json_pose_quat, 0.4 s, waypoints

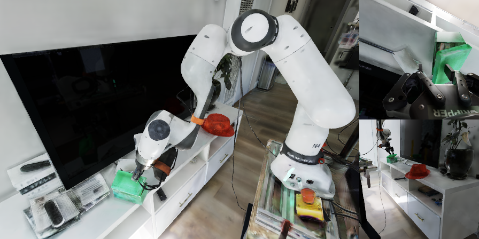R 556 309 125, 42 -6 -90, -20 97 -16, 54. Camera 148 678 744, 42 -73 -54, -86 -51 3
{"arm": {"position": [0.556, 0.309, 0.125], "rotation": [0.211, -0.113, 0.969, -0.057], "gripper": 0.054}}

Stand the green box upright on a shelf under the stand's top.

{"arm": {"position": [0.553, 0.306, 0.090], "rotation": [0.213, -0.126, 0.968, -0.049]}}
